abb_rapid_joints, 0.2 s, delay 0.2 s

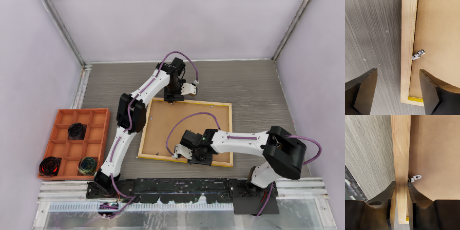R joints 62 88 47 -44 0 -21, 115 -110 24, 4 9 -100, 99 -12 2, 15. L joints -32 145 135 -67 5 65, 461 42 49, 15 -20 -97, -98 11 -18, 60. Camera -172 15 954, 50 2 -87, -1 -100 -2
T_ROB_R: MoveAbsJ [61.7,88.0,47.2,-44.0,0.0,-21.2], vmax, fine, tool0;
T_ROB_R: g_MoveTo 14.7;
T_ROB_L: MoveAbsJ [-32.2,144.9,135.3,-66.7,4.7,64.9], vmax, fine, tool0;
T_ROB_L: g_MoveTo 59.9;

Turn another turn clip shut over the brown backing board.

T_ROB_R: MoveAbsJ [62.9,88.4,48.1,-43.0,-2.2,-21.8], vmax, fine, tool0;
T_ROB_R: g_MoveTo 0.0;
T_ROB_L: MoveAbsJ [-32.8,147.6,135.5,-66.8,4.8,64.6], vmax, fine, tool0;
T_ROB_L: g_MoveTo 60.3;
